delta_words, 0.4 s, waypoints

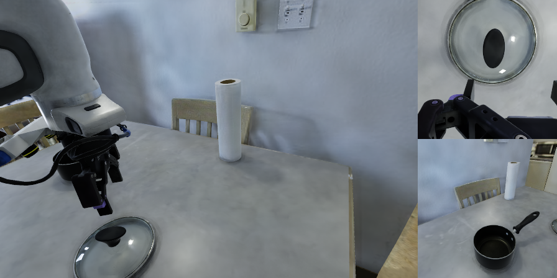R -219 285 316, 1 100 2, -16 -2 99, 88. Camera 428, -3 47 88, 100 7 0

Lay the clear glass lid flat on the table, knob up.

R left 11 up 13 near 10 tipnear 1 cw 1 open 1
